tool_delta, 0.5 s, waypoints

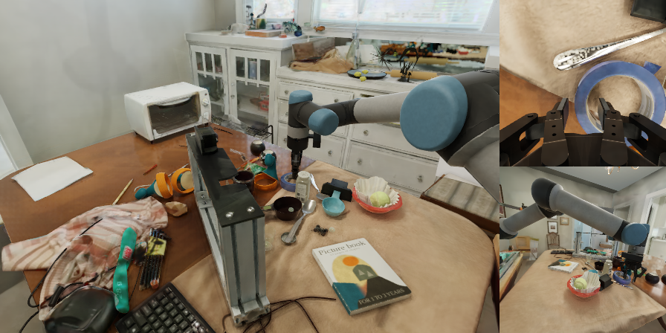R 158 565 893, 0 100 0, -21 0 -98, 36. Camera 594, -1 52 86, 100 3 0

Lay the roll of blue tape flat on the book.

R501499491500500500464
